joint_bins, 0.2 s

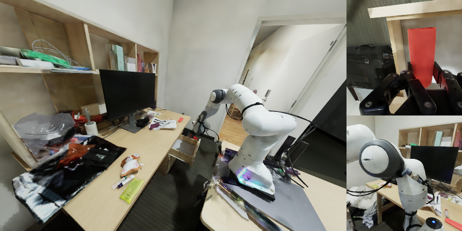R joints -43 67 -2 -102 -14 185 -31, 452 -433 -174, 17 -20 -97, -3 98 -21, 38. Camera 180 600 554, 46 -79 -42, -83 -54 12

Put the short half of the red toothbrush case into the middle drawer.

129 145 128 147 129 126 127 1
